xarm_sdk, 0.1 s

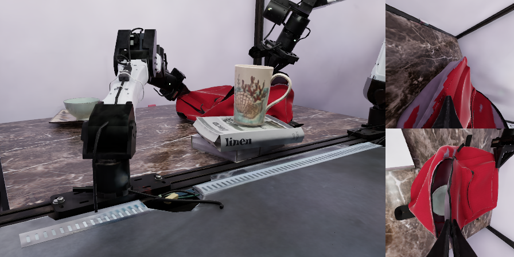R 258 -194 164, 43 21 -88, 90 -2 43, 8. L 537 -62 88, 27 -89 -37, -34 -45 83, 0. Camera -552 563 269, 83 -49 -25, -51 -86 -1
right.set_servo_cartesian([258.5, -194.2, 164.4, 153.7, -11.5, 94.2])
right.set_gripper_position(70)
left.set_servo_cartesian([537.0, -61.8, 87.8, 114.3, -25.0, 6.2])
left.set_gripper_position(0)

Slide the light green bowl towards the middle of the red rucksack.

right.set_servo_cartesian([252.3, -194.2, 161.2, 153.3, -11.6, 93.3])
right.set_gripper_position(30)
left.set_servo_cartesian([536.9, -58.3, 81.1, 115.5, -23.5, 6.3])
